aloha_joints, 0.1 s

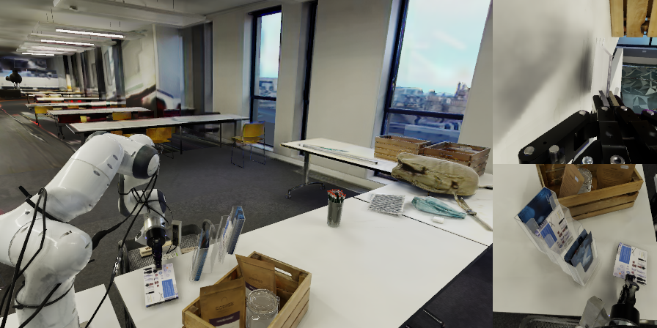R joints 34 52 18 -95 -32 76 -95, 331 226 54, -26 -89 -37, -10 -36 93, 3. Camera 31 -725 715, 56 78 -26, 82 -58 3
[0.600, 0.909, 0.307, -1.660, -0.561, 1.325, -1.657, 0.03]

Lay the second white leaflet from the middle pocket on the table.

[0.600, 0.909, 0.307, -1.660, -0.561, 1.325, -1.657, 0.20]
